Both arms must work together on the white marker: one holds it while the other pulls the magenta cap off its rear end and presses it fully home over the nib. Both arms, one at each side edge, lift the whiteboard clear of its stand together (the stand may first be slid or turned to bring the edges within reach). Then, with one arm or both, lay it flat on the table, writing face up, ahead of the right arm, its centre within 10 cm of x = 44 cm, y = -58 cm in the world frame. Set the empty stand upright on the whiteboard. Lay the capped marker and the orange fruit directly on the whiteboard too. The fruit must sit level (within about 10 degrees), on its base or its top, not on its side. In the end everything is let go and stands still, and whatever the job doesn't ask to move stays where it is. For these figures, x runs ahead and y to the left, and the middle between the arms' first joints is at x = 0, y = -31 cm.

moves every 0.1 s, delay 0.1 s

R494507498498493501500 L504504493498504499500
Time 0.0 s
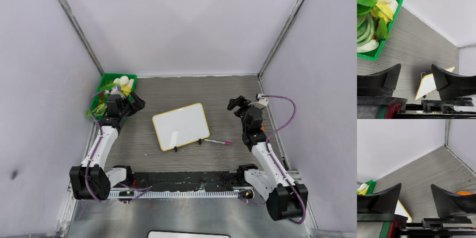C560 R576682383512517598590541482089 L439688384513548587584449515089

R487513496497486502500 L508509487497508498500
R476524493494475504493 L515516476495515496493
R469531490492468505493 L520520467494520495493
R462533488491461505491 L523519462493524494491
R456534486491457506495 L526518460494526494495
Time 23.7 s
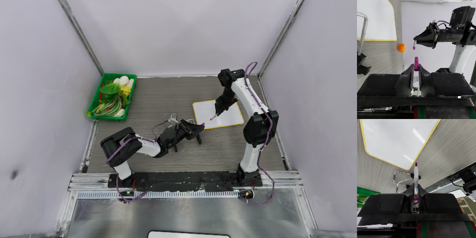C560 R551698374501600498563498423009 L527694354577501564500400501011

hold
hold
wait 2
R500499499500490500492
R499498498500479500492
R498498497501458500492
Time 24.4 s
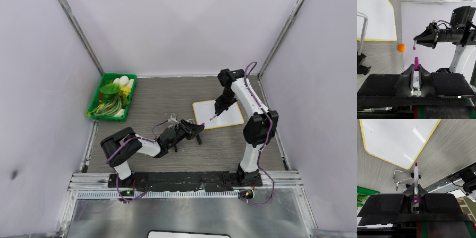C560 R550698374500600498566498425009 L527694354577501564500400501011

R497498497501441500491
R497498498501429500492
R498500498500423499492
R499503498499420498492
R501503499499419498492
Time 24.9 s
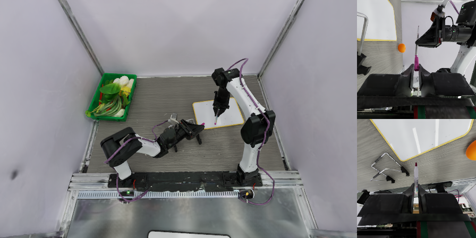C560 R548696372500600501599501483009 L527694354577501564500400501011

R501502500499418498492
R501501501499418498492
R501501502499418498492
R500501502500418499492
R502501501500418499492
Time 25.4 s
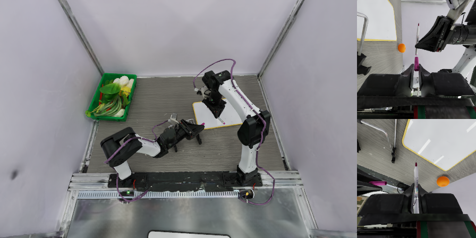C560 R546696370500600500571500570009 L527694354577501564500400501011

R503500500500418499492
R503497504501418500492
R501496507502417501492
R500498508502428501492
R499500508502439501492
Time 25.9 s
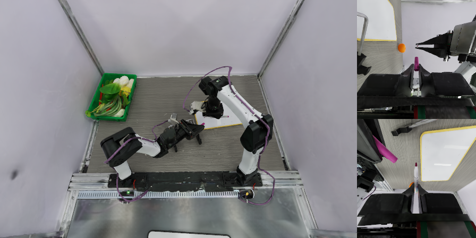C560 R547696368501600498494502600009 L527694354577501564500400501011

R498501508501459500492
R498502507501474500492
R498502506501486500492
R499502504501492500492
R499502503500496500492
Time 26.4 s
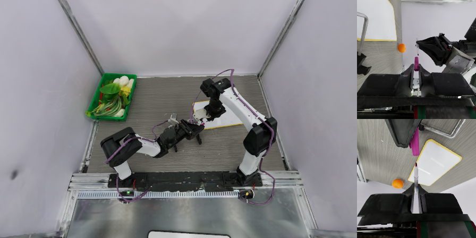C560 R547696369500600499446501584009 L527694354577501564500400501011

R500501502
hold
hold
hold
hold
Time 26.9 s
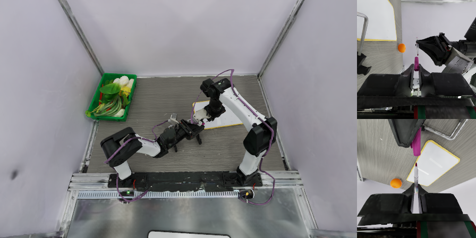C560 R547696369500600499443501582009 L527694354577501564500400501011

R498502499500500500492
R495503498500499500492
R495504498
R496503498
R498502498
R499502499
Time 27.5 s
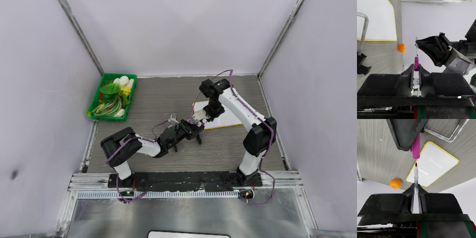C560 R546697369500600499442501582009 L527694354577501564500400501011

R499502499
R499502499
R499501498
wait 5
R500502500
R499503500
R499503500
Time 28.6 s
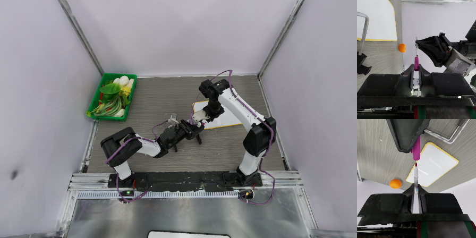C560 R546697369500600499442501581009 L527694354577501564501400501011

hold
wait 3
R495500498500498500492
R491500495500496500492
R487500493500494500492
R485500492500493500492
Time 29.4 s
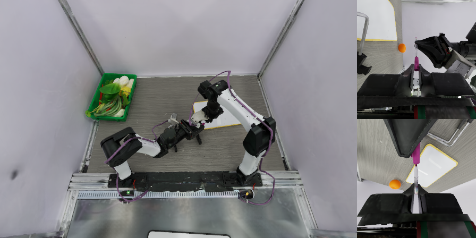C560 R544698368500600499440501580009 L527694354577501564501400501011

R490499495500495500492 L504500503
R496499497 L507499506
L512498510
L515496513
L513496512
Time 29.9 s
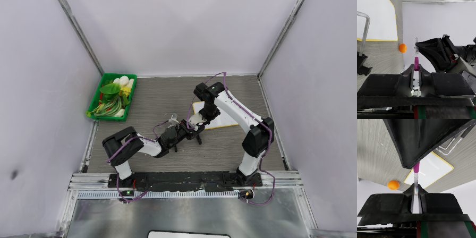C560 R540698366501600499437501577009 L528695355577502564501400501011

L511496511
L509496510
L510496511
R497499499 L509496510
R496499498499499503492 L507495509
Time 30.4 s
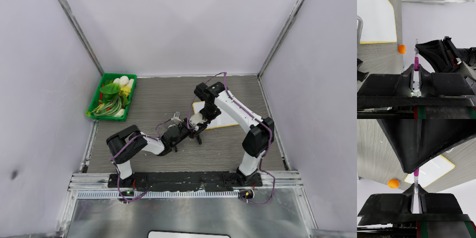C560 R542698367503600500437501578009 L531695357577501564501400501011

R494499497499499503492 L503496505
R494499497499499503492 L501496503
R494499497499499503492 L498496501
R495499497499500503492 L498496502
R495499497499500503492 L498496502
R495499498 L498496502
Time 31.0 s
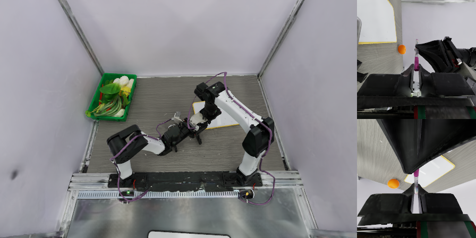C560 R542698367502600500437501578009 L531695357577501564500400501011

R498499500 L498496502
L498496502
L498496501
L499496500
L500497500
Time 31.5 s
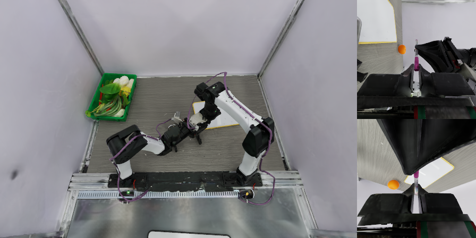C560 R541698367501600499437501578009 L531695357577502564501400502011

L500497500
L500498500
L500498501
L500498501
L500498501
L500498501
L500498501
L500498500
L500498501
L500498501
L500498501500500499515
L500498501500500499515
L500498501500500499514
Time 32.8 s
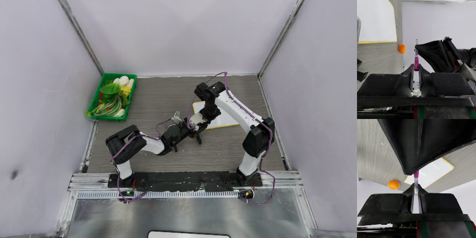C560 R540698366499600498436501577009 L531695357577502563501400502017

R506499504 L500498500
R512498508503502496492 L501498500
R512498508503502496492 L501498500
R511499507503501496492 L501498500
R517500510503504496492 L495498494
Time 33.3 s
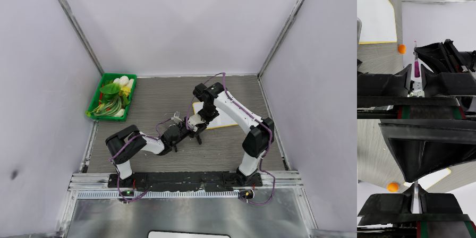C560 R538698364497600497435501576009 L531695357577502564501400502024

R521501512502506497492 L488498490
R527510522501509498492 L479499487503504502500
R529518531500511498492 L471500486505508505500
R525532541500511498492 L472501495510514510508
R519545549499509498492 L477505503513519515508
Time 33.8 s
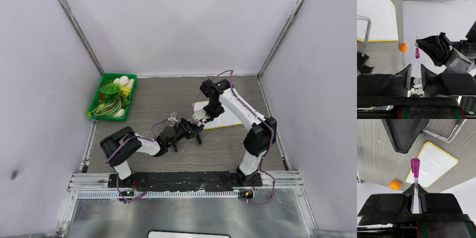C560 R547699371498600500445499584009 L525694355579502561503400500025

R512553555499507498492 L482514506515525521513
R509552559501506499492 L486521505515530525507
R508548559502505500492 L489518504516534526512
R509547557503505500492 L488514503517536526507
R506546549502503500492 L487518500516536526511
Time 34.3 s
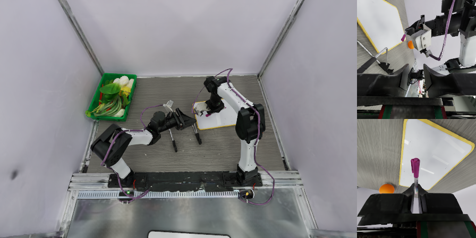C560 R553716391500600498457502590009 L516695364589511543521404480043

R503547542501502499492 L485524498515535526506
R499542529 L484529497512533526510
R497537519 L483534497509531526506
R498527510 L481535497507529525509
R499520505 L480533496507528523505
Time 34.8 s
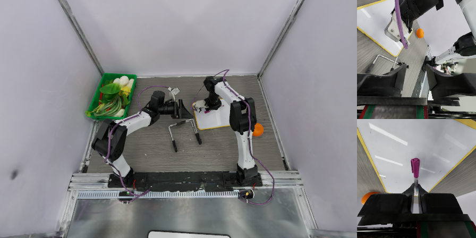C560 R554730403500600500461500592009 L511695371594529517534420450057

R500516502 L478531496507527522509
R501516499498498499492 L477530495506527522506
R502516497497498499492 L476528496507528523510
R502516496496498499492 L474527496507529524506
R503516495496498498492 L474525494505526522507
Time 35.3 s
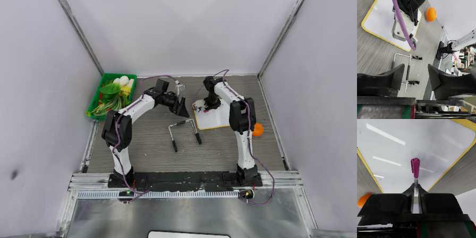C560 R553731406499600503461497592009 L507700378587550499534439429069

R503516494496498498492 L474525491503522520500
R503515494496499498492 L477522486499514516500
R503511495496499499492 L482518485497509511500
R502506497 L487514486495505508500
R501502498 L492510490495503505500
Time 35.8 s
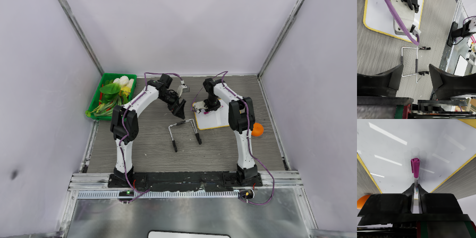C560 R554735405501600500459501591009 L502704378576564488528451418074

L494509492496502504500
R499498500 L495508494496502504500
R499498500 L496507495496501503500
R499498500 L497506496497501502500
R499498500 L498503497
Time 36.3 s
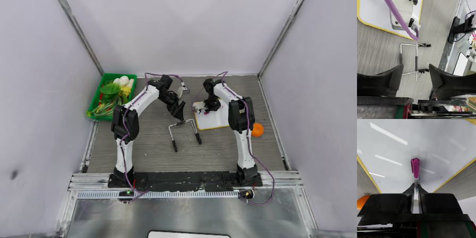C560 R554735404501600499459501591009 L500706377574566484528449418074

R500498500
R500498500
R500498500
R500498500
R500498500501500500527
R500498500501500500527
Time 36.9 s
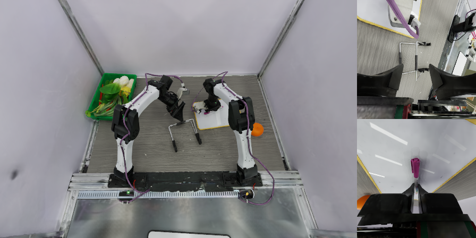C560 R554735404501600499459501591009 L500706376573566483528449419074

R500498500501500500524
hold
hold
R499498500
R499498501
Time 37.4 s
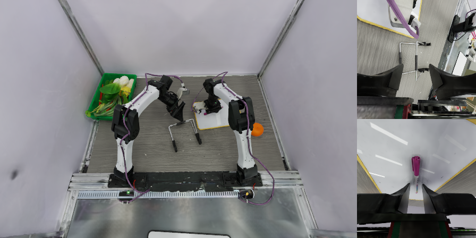C560 R554736404501600499459502591035 L500706376573566483528449419074

R499488503503500501500 L502506497
R498478504506500502500 L504511494
R498463506509500503500 L506521488
R497451508513500504500 L509525483499501500500
R502450505513507504500 L511525482
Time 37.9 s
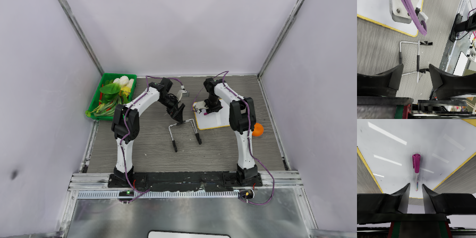C560 R554731404500600502459498591035 L499712375573566482528447420074

R509457498511514504500 L515520482503502499500
R517474490507523504507 L515514485504502498500
R524488484504531505507 L513508489505501498500
R529496481502537505510 L510499495505500498500
R530497481502541506505 L507494498505500498500
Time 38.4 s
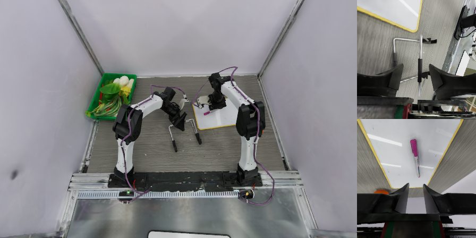C560 R559719401497599512477487596042 L502723369572567479527446420074

R529495482504543506508 L506491498504500498500
R528493482505544506505 L505491496503500499500
R528493482505544506508 L504491495
R528493482505544506505 L504491494
R529494482504544506509 L504492495
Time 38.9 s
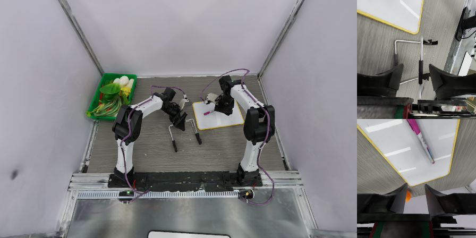C560 R570718392499599514525487596053 L503722370573566482527448419074

R529495481504544505506 L503495497
R528495482504544505508
R528496481504543505505 L499503499
R528496482504543505508 L499504500
R528496481504543505505 L499503500
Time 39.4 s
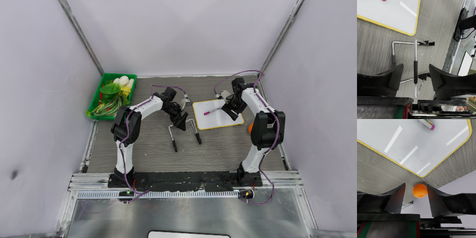C560 R581717383501599515565488575063 L504720368573566482527449418074

R528496482504543505508
R528497482504543505506
R528497482504543505519
R528497482503543505516
R527497482503543505511
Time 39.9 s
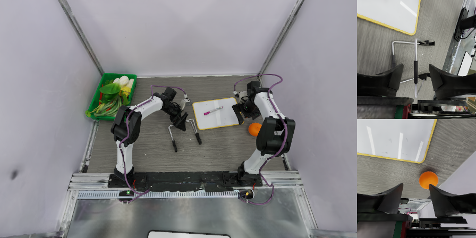C560 R594715373504599515595492529082 L503721368573566482527449418074

R527497482503543505500
R526500479502542506500
R526501479502542506500
R520507485502534505500
R514513491502526504500
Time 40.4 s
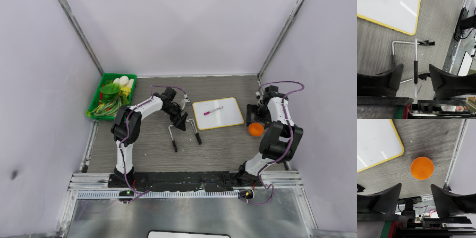C560 R606715364508599515597496478088 L503721368573566482527449418074

R505512499502515503500
R502507505503508502500
R501502509503505501500
R501501509503503501500
R501501508503503501500
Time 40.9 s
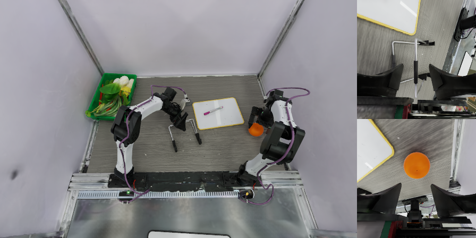C560 R609717361508599512593497463088 L503721368573566482527449418074

R501501508503502501500
R501501507502502501500
R501501506
R501501504
R501501503
